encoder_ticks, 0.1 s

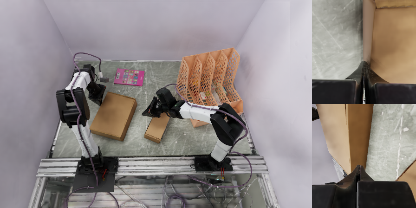R joints 45 100 58 1 -14 68, 268 67 97, 34 69 -64, -12 -64 -76, 0. L joints 8 115 88 -61 11 23, 353 332 56, 7 -20 -98, -28 -95 17, 0. Camera -183 45 949, 51 -5 -86, -2 -100 4
2562,3188,2708,2056,1887,2817,0,2137,3352,3046,1359,2173,2312,0

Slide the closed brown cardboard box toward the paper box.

2576,3210,2748,2083,1907,2850,0,2138,3359,3053,1353,2167,2314,0
